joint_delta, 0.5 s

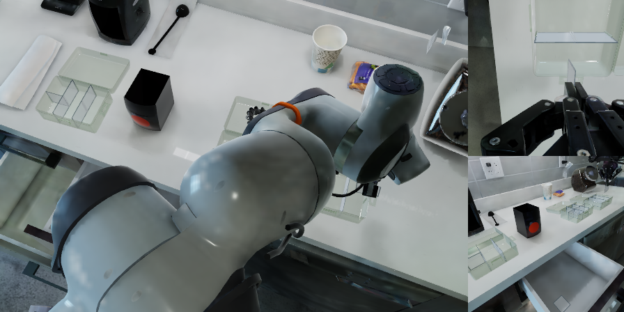R joints -44 3 0 -126 -12 133 66, 379 -406 126, -6 -16 -99, 97 -22 -2, 1. Camera -1 -151 962, 45 4 -89, 9 -100 0

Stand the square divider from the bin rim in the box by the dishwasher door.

R499516500507516519488499
